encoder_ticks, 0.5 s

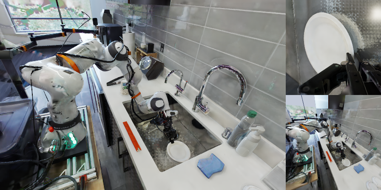R joints 45 79 -42 -103 8 157 15, 573 -118 23, 2 -67 -74, -6 74 -67, 8. Camera 127 -585 811, 34 75 -57, 92 -38 5
2562,2952,1570,880,2143,3829,2218,8

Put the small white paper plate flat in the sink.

2567,2948,1564,881,2143,3826,2236,0
